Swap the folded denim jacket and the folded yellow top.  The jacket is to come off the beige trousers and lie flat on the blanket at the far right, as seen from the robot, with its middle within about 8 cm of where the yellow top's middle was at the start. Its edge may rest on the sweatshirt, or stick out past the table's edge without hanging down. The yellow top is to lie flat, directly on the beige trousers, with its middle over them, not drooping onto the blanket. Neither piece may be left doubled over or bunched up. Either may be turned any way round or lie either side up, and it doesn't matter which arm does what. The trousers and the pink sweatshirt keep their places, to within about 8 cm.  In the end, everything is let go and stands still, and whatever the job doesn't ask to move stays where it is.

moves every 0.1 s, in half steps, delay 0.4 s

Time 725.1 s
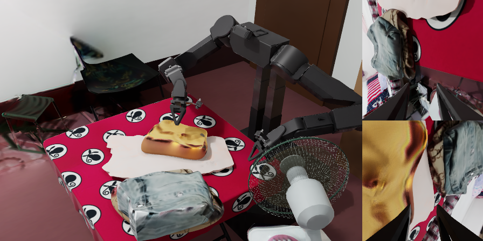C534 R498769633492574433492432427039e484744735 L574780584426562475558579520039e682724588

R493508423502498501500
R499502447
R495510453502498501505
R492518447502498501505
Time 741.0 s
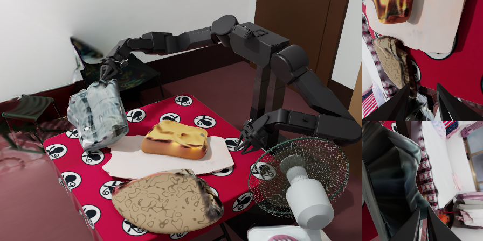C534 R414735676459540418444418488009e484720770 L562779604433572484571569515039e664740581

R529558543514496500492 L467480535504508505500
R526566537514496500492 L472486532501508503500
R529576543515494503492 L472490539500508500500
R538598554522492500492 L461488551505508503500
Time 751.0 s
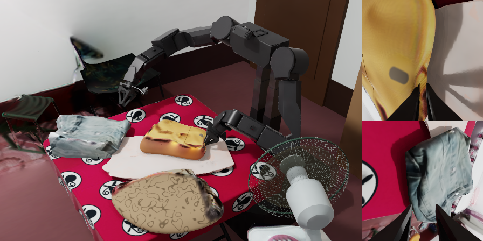C534 R431778698462569439464428440034e493721783 L529798638442581503581558493009e612768589

R506468516499510504500 L494508513
R506474516501508503500 L494508513
R504480515499506502500 L494508513
R502478516499508502500 L492508512
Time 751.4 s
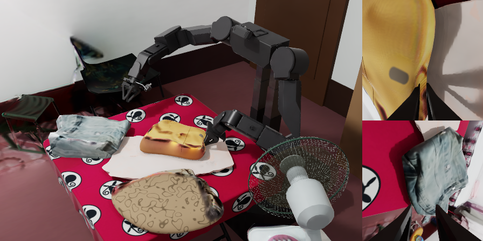C534 R434773699458569441461427443034e495719787 L528798638442581503581558493009e612768589

R499480519502510501500 L495508511
R501478517501508503500 L500506507
R497482515 L501506506
R496490517 L499506504
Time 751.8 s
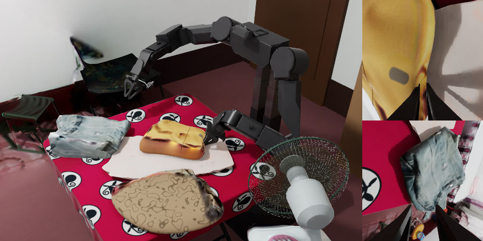C534 R436770699455568442459427446034e497717789 L527798639442581503581558493009e612768589

R493490514 L499504504
R493492514 L501504503
R493492514 L501504503
R493492514 L501504503
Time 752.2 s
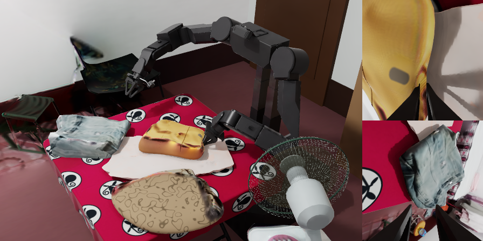C534 R437769699454568443458427447034e497717790 L527799639442581503581558493009e611768590

R493494510 L502504504
R497496505 L502502504
L501502503
hold
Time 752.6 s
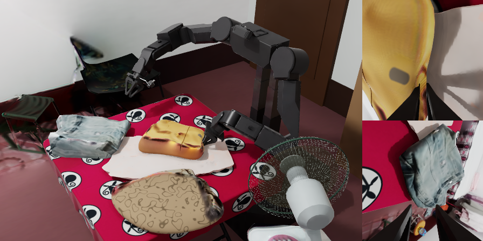C534 R436768701453568444458426447034e497716790 L527799639442581504581558493009e611768590

L501504503
L502502504
L503502502
L498466503502502504492
L495430504502502508492
L486400500502500516492
L472378498504498522492
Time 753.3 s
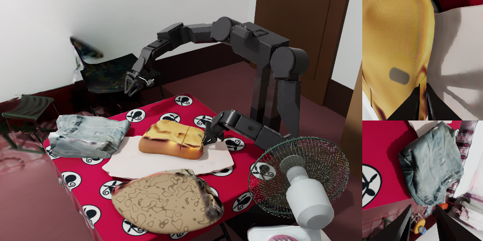C534 R436767701452568444458426447034e498716791 L527799639442581503581558493009e610769590

L463372494502498526492
L460372492501496527492
L457374488502496526492e440460464
L452374482501494527492e433444453
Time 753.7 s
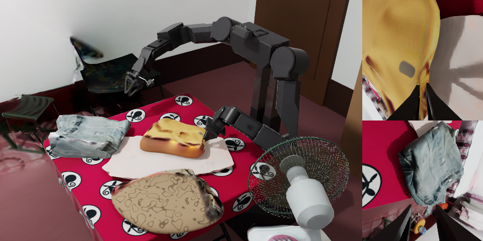C534 R436767701452568444458426447034e498716791 L528789641442582505581558493009e607768590

L447378474497494527492
L451388479497496522492
L446390481499494523492e439430462
L438386481502494526492e438422459
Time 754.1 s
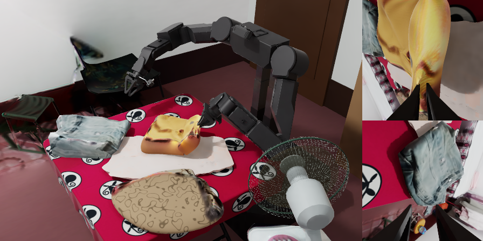C534 R436767701452568444458426447034e498716791 L518767639432573504573568497009e596763587

L467430481497496515492
L493472488498498506492
L507494497
L505492496
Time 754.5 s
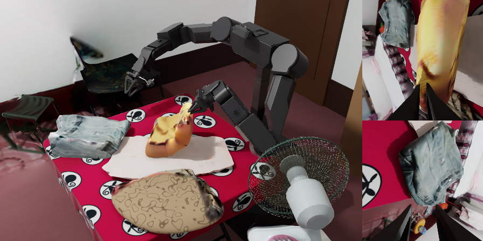C534 R436767701452568444458426447034e498716791 L507747636422563501563578499009e585753581

L505492496
L505492496
L505492496
L504494498
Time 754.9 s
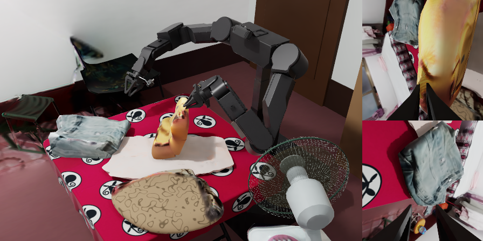C534 R436767701452568444458426447034e498716791 L506744635421562500562579498009e581747578

L504494501
L503496499
hold
hold
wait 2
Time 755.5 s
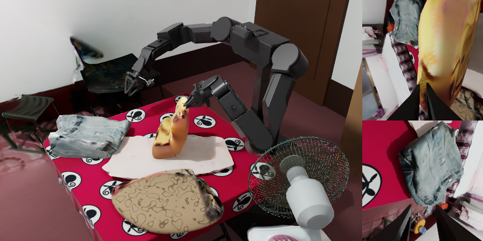C534 R436767701452568444458426447034e498716791 L506744635421561501561579498009e581747578

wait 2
L487464469500494507492
L471428442499488516492
L458402419497484522492
L453396416497482522492e498416448
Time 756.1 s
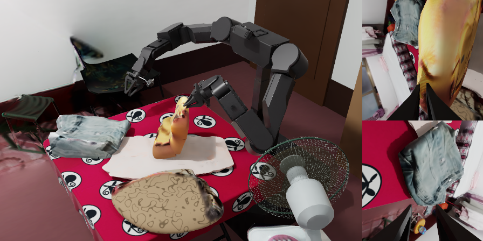C534 R436767701452568444458426447034e498716791 L506744635421561501561579498009e582746577

L452408410497480519492e503420452
L453416404491480518492
L455442420496484514492
L459450425498486513492
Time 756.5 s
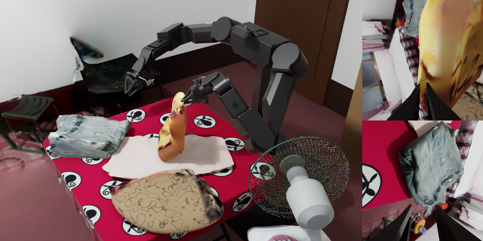C534 R436767701452568444458426447034e498716791 L501729625414551497551586505009e582740573

L463456425498484511492
L475468445497486508492
L473478446498488506492
L467484435497488508492
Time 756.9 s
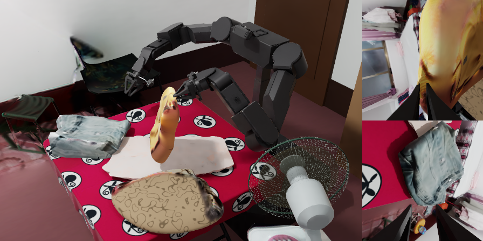C534 R436767701452568444458426447034e498716791 L493717610410542488542591506009e583732568

L462486417497482508492
L461488414497482508492
L461490421498486506492
L462490420497484505492
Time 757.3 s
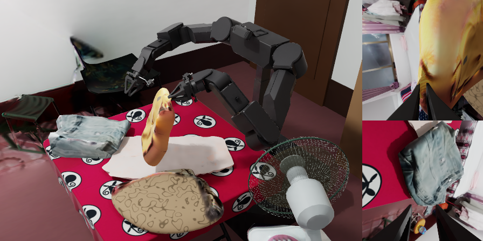C534 R436767701452568444458426447034e498716791 L488714601409537482537593507009e584730567

L473488439497486505492
L472492445498490503492
L465492438495490504492
L460496423495486504492
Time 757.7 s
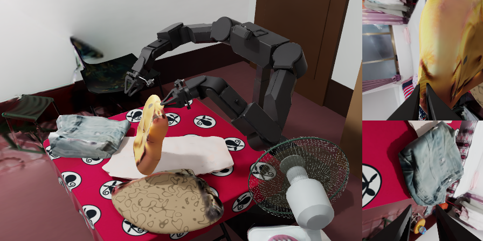C534 R436767701452568444458426447034e498716791 L481714586409533473531595509009e585729566

L471498442496488502492
L473498443497490501492
L466494436495490504492
L461490421495486504492
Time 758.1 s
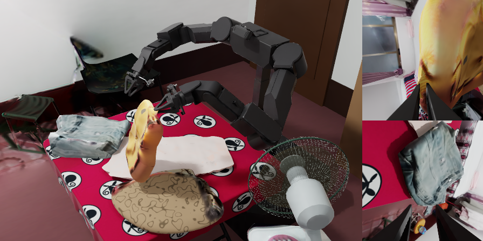C534 R436767701452568444458426447034e498716791 L476713576410529467527596510009e585727565

L472496445497488501492
L471498449497490501492
L463496444497490505492
L460496435497488505492
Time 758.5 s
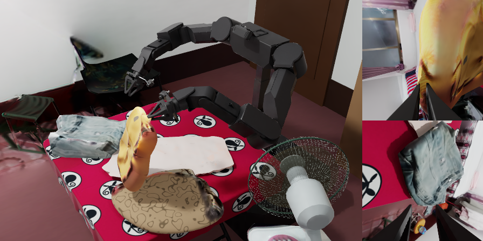C534 R436767701452568444458426447034e498716791 L471714564411527462524596510009e584725565

L461500443498490503492
L463504451497490501492
L478514471499492497492
L493522493501496496492
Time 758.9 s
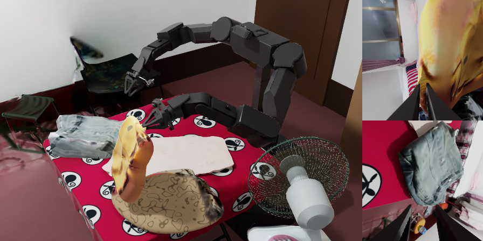C534 R436767701452568444458426447034e498716791 L467715551414524455521597511009e582722564

L507540512502500494492
L518560519503502492492
L517564526504504491492
L533554515501502491492
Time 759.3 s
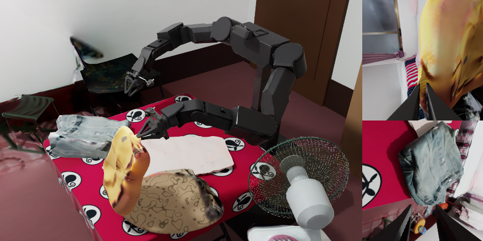C534 R436767701452568444458426447034e498716791 L464718543417525450522597513009e580722565

L543542514502500494492
L538526516501500496492
L542524521502502497492
L549524523502502497492
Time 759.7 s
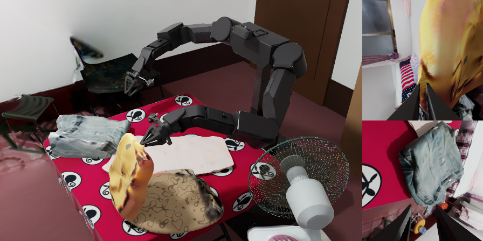C534 R436767701452568444458426447034e498716791 L468731547418533452528595516009e584727565

L559528523502502494492
L537516513
L533510515500502500492e529522503
L544520520502500497492e538526504
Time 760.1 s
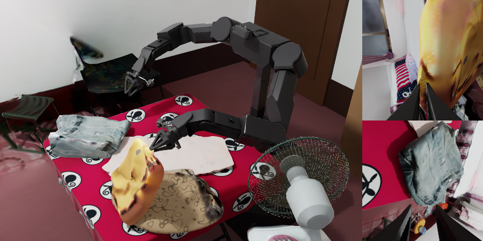C534 R436767701452568444458426447034e498716791 L477738551420537453532593518009e591731564

L559530523503500495492
L543524514
L537522513502500497492
L544530517503500495492
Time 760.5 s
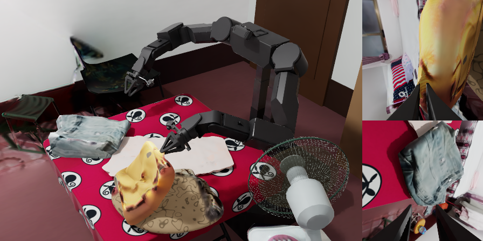C534 R436767701452568444458426447034e498716791 L486743554421540454535592520009e599735564

L554540519503500492492
L537532510502500494492
L529530510503500495492
L538538511504500493492
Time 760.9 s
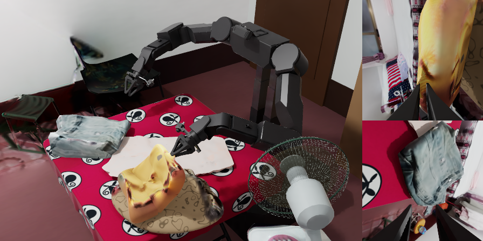C534 R436767701452568444458426447034e498716791 L496749557422545455539589522009e607738565

L549550516504500491492
L537542510503500492492
L529538510504500493492
L533546512506500492492
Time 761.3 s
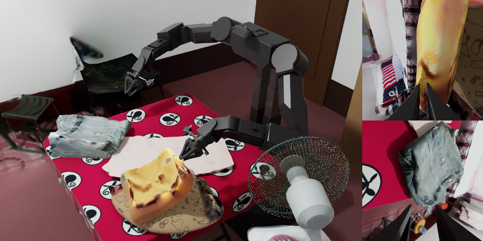C534 R436767701452568444458426447034e498716791 L503757560425550457543587525009e614740565

L542562516506500487492
L539574514507500486492
L529568510506500487492
L524564507506500487492
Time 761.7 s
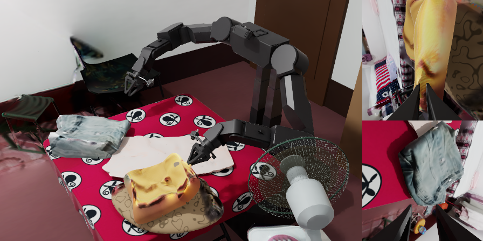C534 R436767701452568444458426447034e498716791 L511766562428555458548583528009e620742566

L517548504503500488492
L512546501502500489492
L508544498504500491492
L510548499504498491492
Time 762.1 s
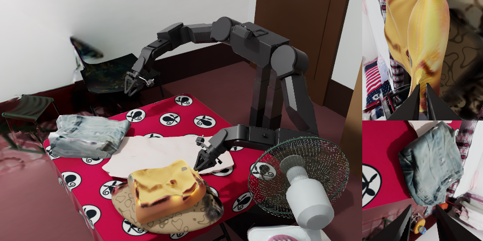C534 R436767701452568444458426447034e498716791 L517776565432562461553579531009e625744568

L509544501502498489492
L507540504503500492492
L503534502502500494492
L505534503502500494492
